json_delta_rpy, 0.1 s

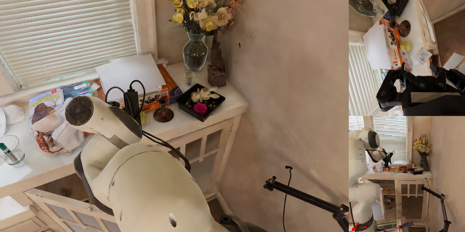R 695 -181 128, 43 -40 -81, -72 39 -57, 83. Camera 150 3 749, 54 -43 -72, -62 -79 0

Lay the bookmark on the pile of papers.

{"arm": {"position": {"x": 2.5, "y": -1.3, "z": -0.8}, "rotation": {"roll": -0.4, "pitch": -0.1, "yaw": 0.7}}}
